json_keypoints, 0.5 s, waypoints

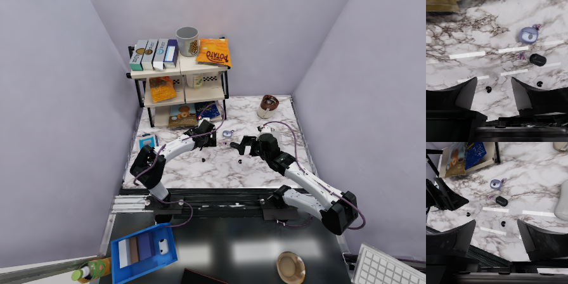R 260 -145 167, 77 32 -54, 18 -94 -30, 104. L 324 79 96, 58 -16 -80, -8 -99 14, 82. Camera -166 47 964, 49 0 -87, -1 -100 0
{"right": {"points": [167.0, -183.7, 232.1, 248.7, -86.7, 185.6, 271.1, -202.8, 148.1]}, "left": {"points": [253.5, 98.4, 191.6, 319.5, 29.0, 103.1, 327.7, 129.7, 89.1]}}

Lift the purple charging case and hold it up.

{"left": {"points": [321.9, -4.4, 157.2, 393.0, -71.5, 71.1, 412.1, 28.1, 69.0]}}
